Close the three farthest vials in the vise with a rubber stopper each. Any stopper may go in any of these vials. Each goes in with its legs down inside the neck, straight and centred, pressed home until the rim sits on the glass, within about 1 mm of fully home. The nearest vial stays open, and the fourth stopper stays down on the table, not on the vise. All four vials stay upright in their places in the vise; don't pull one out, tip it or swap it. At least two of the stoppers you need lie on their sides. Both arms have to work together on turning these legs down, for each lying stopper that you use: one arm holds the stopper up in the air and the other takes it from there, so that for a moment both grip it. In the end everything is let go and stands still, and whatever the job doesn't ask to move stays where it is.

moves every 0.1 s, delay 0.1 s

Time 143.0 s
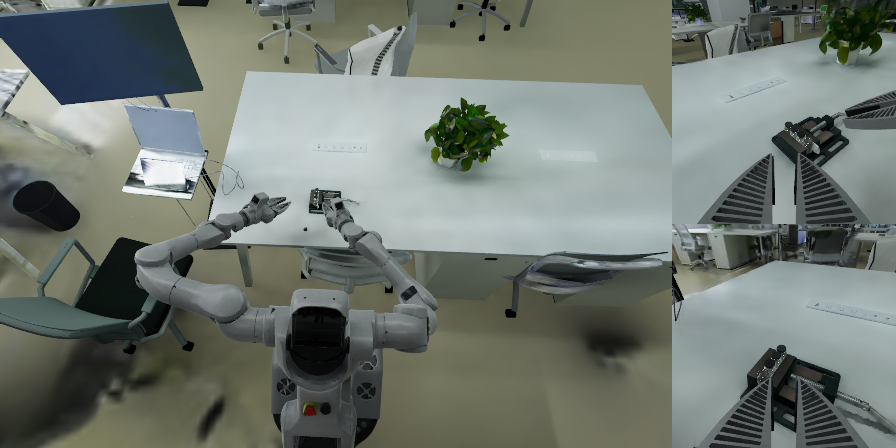C561 R492836459468555577592499538025e565795325 L449825457558551563574499433023e374722347

hold
hold
hold
hold
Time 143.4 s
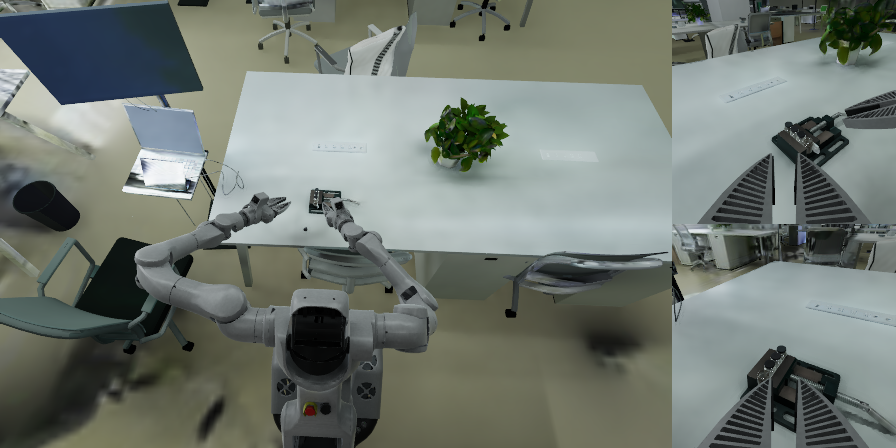C561 R492836460468555578592499538025e565795325 L449825457558551563574499433023e374722347

hold
hold
hold
hold
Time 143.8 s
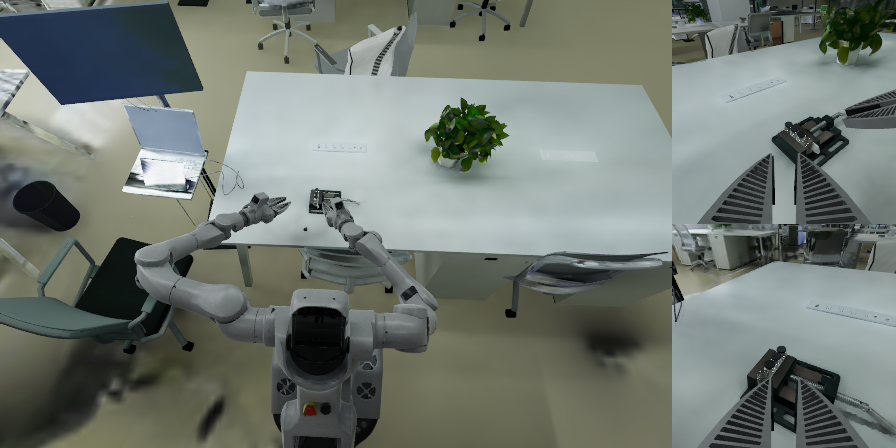C561 R492835460468555578592499538025e565795325 L449825457558551563574499433023e374722347

hold
hold
hold
hold
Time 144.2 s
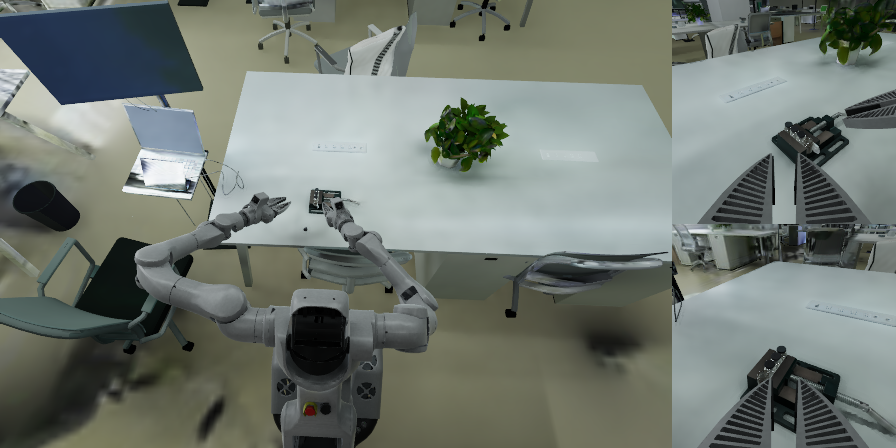C561 R492835460468555578592499538025e565795325 L449825457558551563574499433023e374722347

done
